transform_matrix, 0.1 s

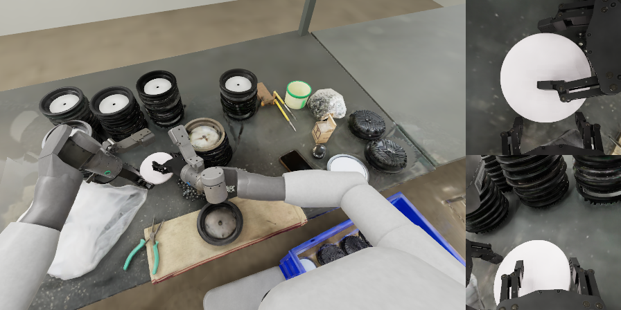R 576 181 76, 76 50 -42, 43 -87 -26, 62. L 535 258 60, 16 -27 -95, -85 -52 1, 72. Camera 129 86 714, 52 -17 -84, -31 -95 0
right matrix: 0.493 0.429 0.757 0.576 -0.013 -0.867 0.499 0.181 0.870 -0.255 -0.421 0.076; gripper: 0.062
left matrix: 0.499 -0.852 0.158 0.535 -0.808 -0.523 -0.271 0.258 0.314 0.008 -0.949 0.060; gripper: 0.072

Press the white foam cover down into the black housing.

right matrix: 0.500 0.464 0.731 0.536 0.008 -0.847 0.531 0.171 0.866 -0.260 -0.428 0.093; gripper: 0.060
left matrix: 0.502 -0.848 0.168 0.500 -0.804 -0.529 -0.271 0.239 0.319 0.001 -0.948 0.081
